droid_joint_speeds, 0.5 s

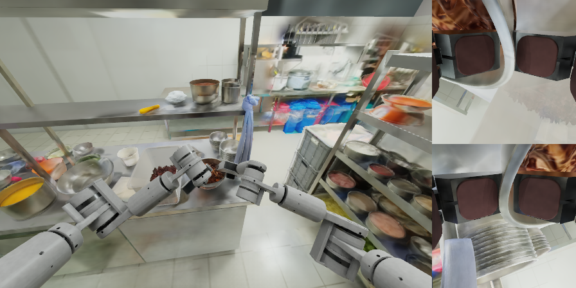R joints 144 -94 23 81 15 -78 81, 715 -47 87, 65 21 -73, 10 93 35, 4. L joints 21 96 144 75 -11 -107 -97, 662 143 76, 64 21 -74, -61 72 -33, 4. Torso joints 351. Base. Camera 54 -1 769, 82 1 -58, 0 -100 -1

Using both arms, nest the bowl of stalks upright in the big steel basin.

[0.02, 0.00, 0.02, 0.05, 0.02, -0.06, 0.00, 0.97, -0.03, 0.01, -0.02, 0.03, -0.01, -0.06, 0.00, 0.96, 0.000, 0.000, 0.000, 0.000]
